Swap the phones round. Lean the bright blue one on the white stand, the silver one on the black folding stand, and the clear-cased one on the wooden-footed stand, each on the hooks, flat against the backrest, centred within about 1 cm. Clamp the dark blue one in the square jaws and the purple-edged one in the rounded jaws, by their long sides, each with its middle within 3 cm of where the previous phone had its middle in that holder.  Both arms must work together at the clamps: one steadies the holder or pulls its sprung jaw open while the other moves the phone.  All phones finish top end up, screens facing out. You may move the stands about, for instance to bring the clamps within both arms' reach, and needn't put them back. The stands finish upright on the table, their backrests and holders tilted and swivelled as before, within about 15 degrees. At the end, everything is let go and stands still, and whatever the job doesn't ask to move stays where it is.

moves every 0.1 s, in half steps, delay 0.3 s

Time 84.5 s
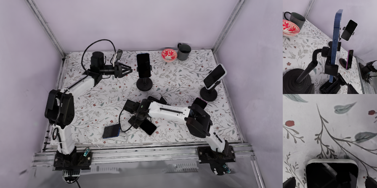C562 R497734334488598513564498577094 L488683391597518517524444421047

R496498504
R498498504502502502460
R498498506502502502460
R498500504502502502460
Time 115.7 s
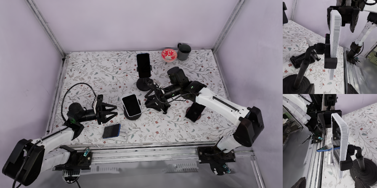C562 R506676336411539476493541591066 L472689331598505522522459411047

R483442541528576478513
R487440543529578482508
R491448545529580484509
R493458548529582484500
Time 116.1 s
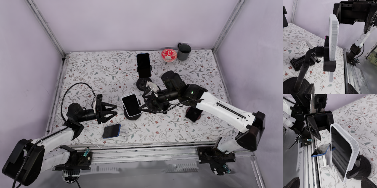C562 R500670332416555499520532593084 L472688331597503522522461411047

R495470548531584484500
R497476546531584486500
R503478544535582488500
R505474542537582491500
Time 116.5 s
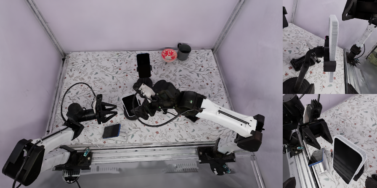C562 R494664328424561523543521588094 L472688331597503522522461411047

R507476543540582495500
R507478539542582497500
R513486539542578497500
R519484541542572499500
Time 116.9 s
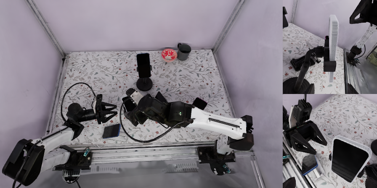C562 R490665325439564547565507575094 L472688331597503522522461411047

R525480544542564503500
R531468546536550505500
R527462542536542507500
R523458538535538509500
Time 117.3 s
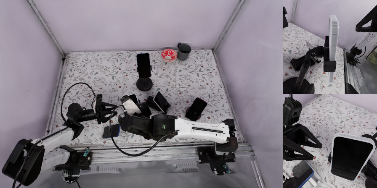C562 R486670323456560567582495558094 L472688331597503522522461411047

R518464533535538509500
R514470529534536506500
R514470529534532504500
R518468531534530504500
